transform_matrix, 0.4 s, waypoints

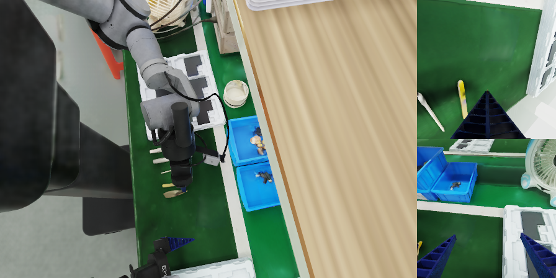R 243 -332 139, 82 11 -56, 14 -99 0, 103. L 230 -148 48, -3 -60 -80, -4 -80 60, 1. Camera 295 -197 707, 5 28 -96, 98 -18 0
right matrix: 0.555 0.138 0.820 0.243 0.079 -0.990 0.113 -0.332 0.828 0.002 -0.561 0.139; gripper: 0.103
left matrix: 0.999 -0.039 -0.025 0.230 -0.047 -0.802 -0.595 -0.148 0.003 0.596 -0.803 0.048; gripper: 0.001

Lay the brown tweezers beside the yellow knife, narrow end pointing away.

right matrix: 0.555 0.138 0.820 0.243 0.079 -0.990 0.114 -0.331 0.828 0.002 -0.560 0.139
left matrix: 0.997 0.039 -0.062 0.229 -0.007 -0.797 -0.605 -0.158 -0.073 0.603 -0.794 0.021; gripper: 0.015
